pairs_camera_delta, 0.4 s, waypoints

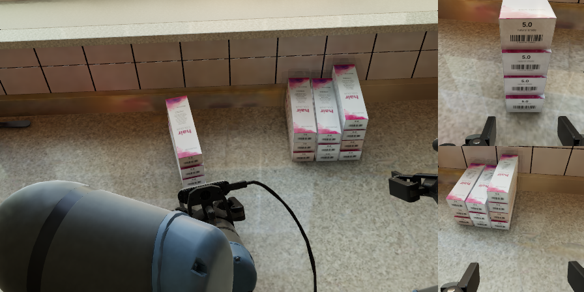R 340 45 906, -11 -16 98, 98 -15 8, 88. L -38 111 1046, -17 -25 95, 97 -20 12, 65. Camera 897, -4 -65 -76

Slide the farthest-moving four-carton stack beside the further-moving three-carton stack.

R: position x=+0 y=+0 z=+0 rotation rx=+0.0 ry=+0.0 rz=+0.0 | L: position x=-8 y=-21 z=+30 grip=-9
